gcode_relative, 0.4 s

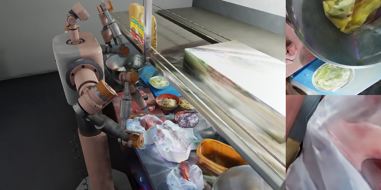R 336 -91 142, 46 2 -89, 4 -100 0, 78. L 305 453 361, 28 2 -96, 62 76 19, 78. Camera -67 -1056 962, 31 77 -56, 93 -37 0

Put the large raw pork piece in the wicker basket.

T1 G91 G1 X39.1 Y85.7 Z-24.2 A0.1 B4.0 C-7.4 S77.3
